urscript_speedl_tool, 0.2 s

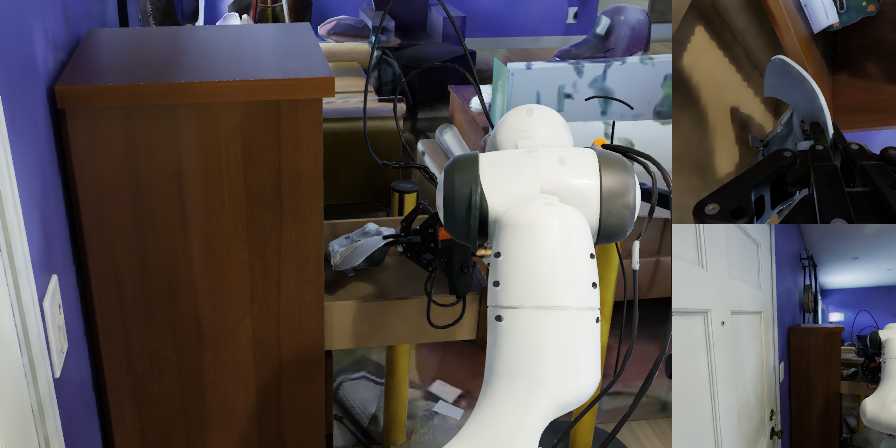R 101 699 1363, -85 31 43, -16 -92 35, 7. Camera 749, 0 44 90, 100 0 0

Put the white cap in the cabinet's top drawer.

speedl(in_tool([0.006, -0.025, -0.011, 0.26, 0.09, -0.04]), a=5)
rq_move(192)
